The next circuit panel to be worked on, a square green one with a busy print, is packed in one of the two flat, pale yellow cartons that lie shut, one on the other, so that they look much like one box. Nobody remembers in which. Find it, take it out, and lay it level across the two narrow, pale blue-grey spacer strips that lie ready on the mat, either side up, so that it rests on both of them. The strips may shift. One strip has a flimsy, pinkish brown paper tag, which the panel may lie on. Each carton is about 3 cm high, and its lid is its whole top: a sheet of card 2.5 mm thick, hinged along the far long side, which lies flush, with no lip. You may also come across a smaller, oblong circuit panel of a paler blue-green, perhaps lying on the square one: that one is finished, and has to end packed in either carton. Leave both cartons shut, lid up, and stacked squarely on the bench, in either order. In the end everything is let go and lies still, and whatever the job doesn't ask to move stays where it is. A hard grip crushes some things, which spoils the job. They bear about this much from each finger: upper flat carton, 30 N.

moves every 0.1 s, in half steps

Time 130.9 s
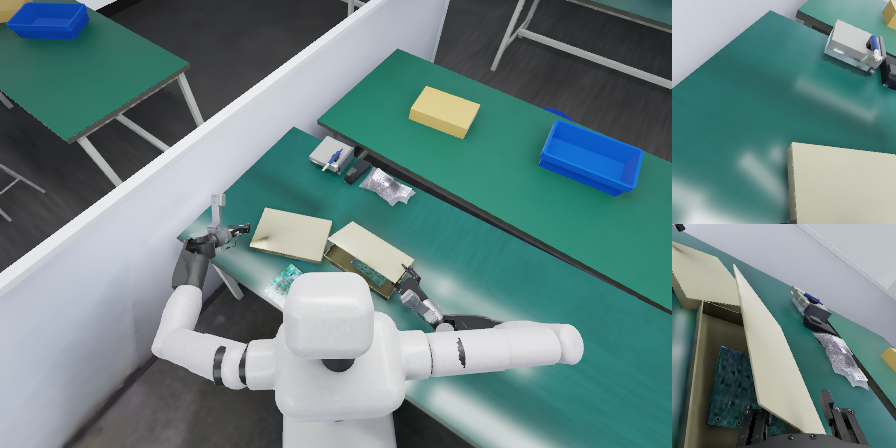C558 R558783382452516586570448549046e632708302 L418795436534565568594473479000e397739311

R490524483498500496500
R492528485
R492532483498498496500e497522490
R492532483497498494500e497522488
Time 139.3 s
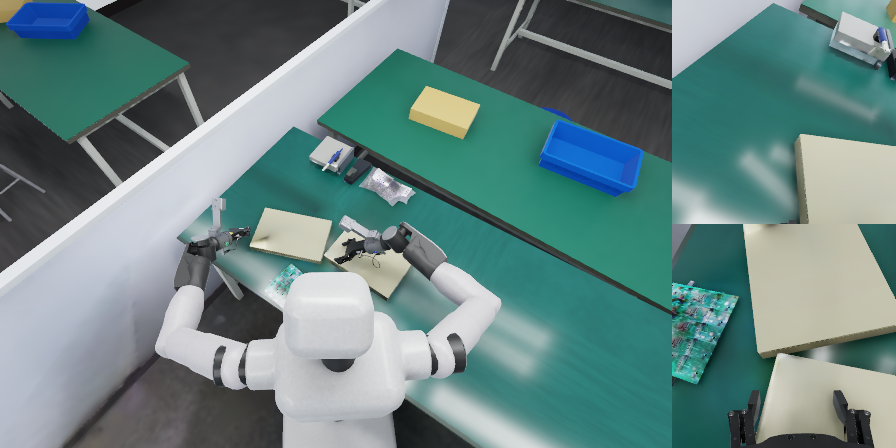C558 R508796406433572518539513591070e605737335 L417801436534565568594473479000e398740312

R476498521490496499500 L500502500
R476498519492496499500
R478496519492496501500 L500502500
R482498516492498501500 L500504500
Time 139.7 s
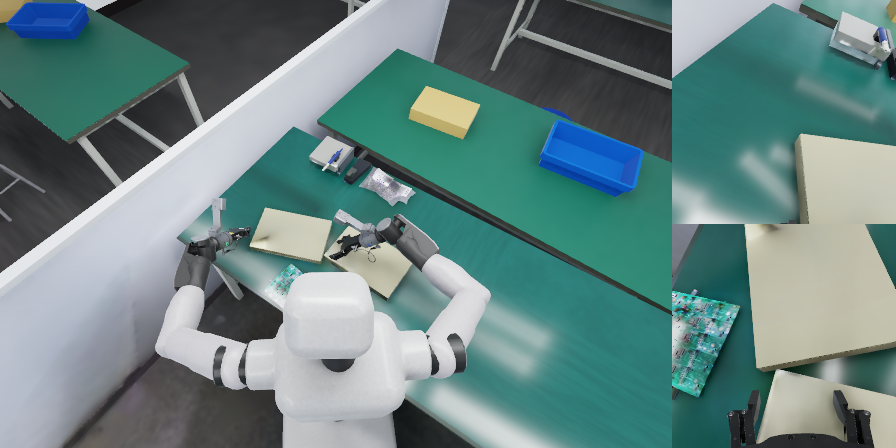C558 R503797410433573511537521591070e599737341 L417802436534565568594473479000e398740312

R484498516494498499500
R485498512494496499500
R491498509
R493500509
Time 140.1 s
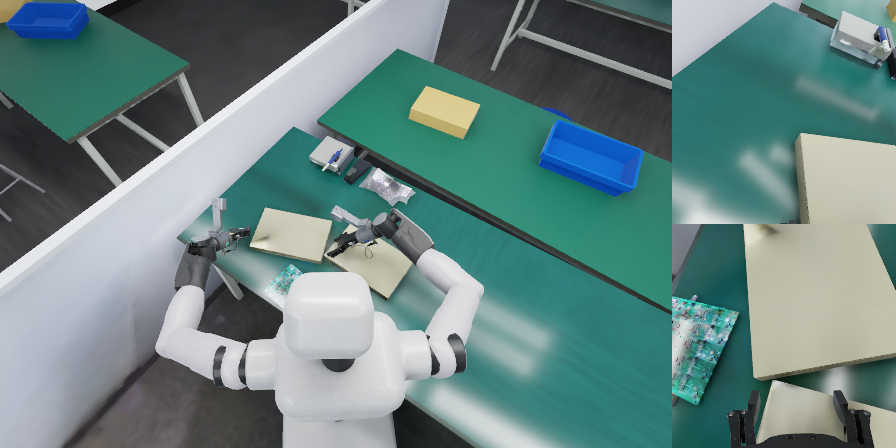C558 R501797412433574507536524590070e595736345 L417802436534565568594473479000e399740312

R491504505 L500502500
R489504505498500500500
R491504505
R491502505498498500500 L500502500
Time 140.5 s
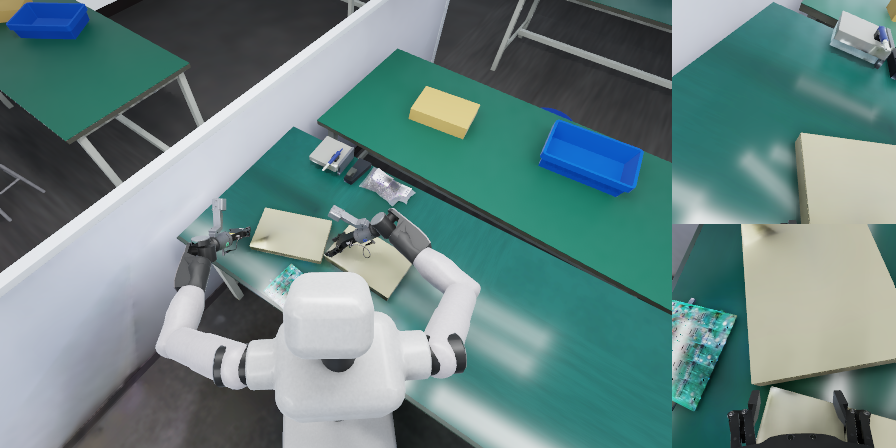C558 R499798412433574507536524590070e593736346 L417802436534565568594473479000e399740312

R493502505
R493502507
R494502505498500500500
R494502503 L500502500
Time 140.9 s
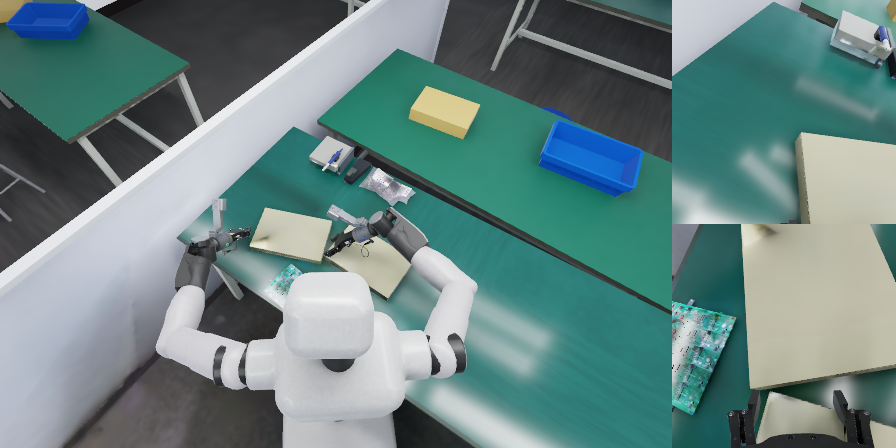C558 R498799413433574505535526590070e591736347 L417802436534565568594473479000e399740312

R494500503
R494500503
R494500505498498500500
R494502505
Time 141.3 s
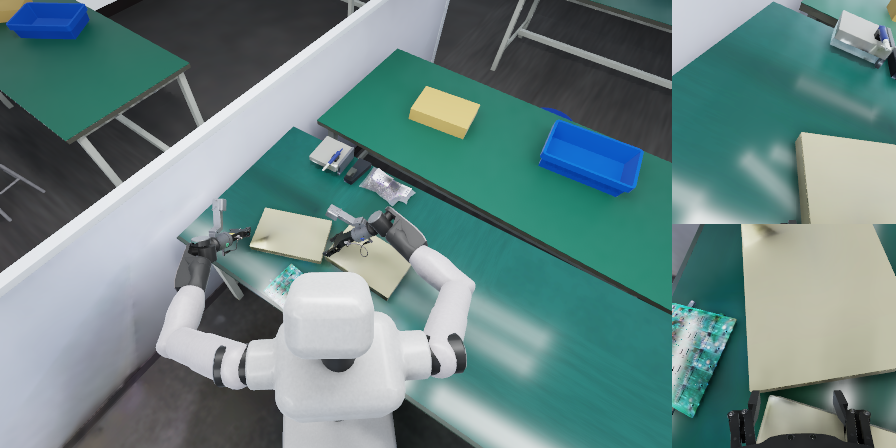C558 R497799413433574504535527590070e590736348 L417803436534565568594473479000e399740312

R494500505 L500502500
R494500503
R494502503
R494502505
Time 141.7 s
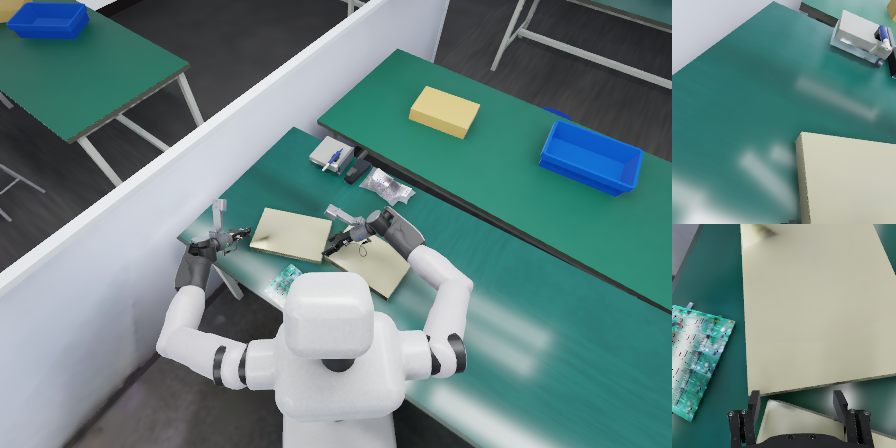C558 R496800414432574504534527590070e588737348 L417803436534565568594473479000e399740312

R494502505498498500500
R496500502 L498502500
R498498502
hold
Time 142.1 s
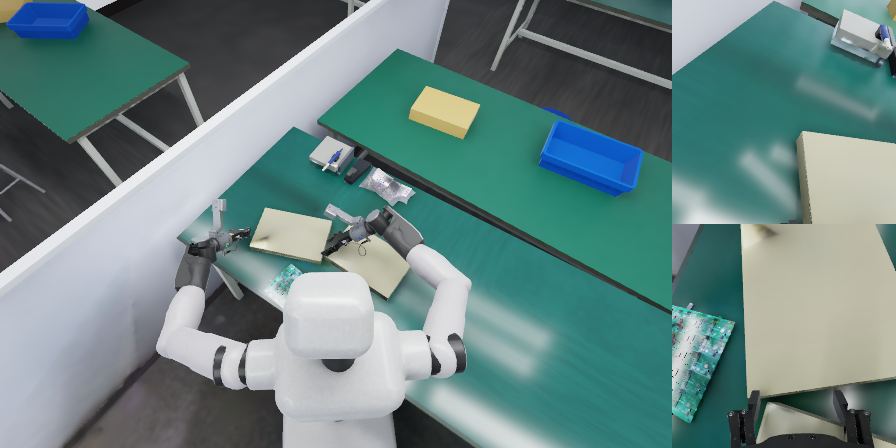C558 R495800414432574503534528590070e587736349 L417803436534565568594473479000e399740312

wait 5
R498512502 L502512500
R494522505 L504522500500498498500
R494522503 L506522497
R490516499 L506518495
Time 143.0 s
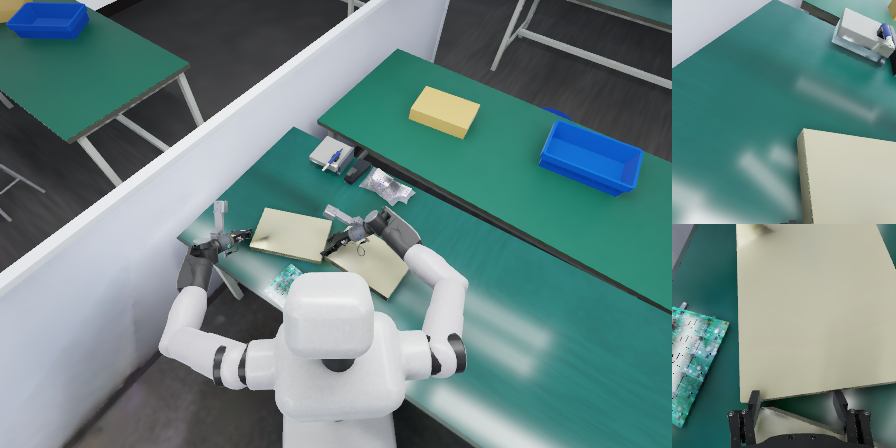C558 R494803415432574503534528590070e585737350 L418806436535564568594472479000e400741313

R488512499 L506516495
R484510502 L507512495
R484510502 L507508495
R486506502 L510502497
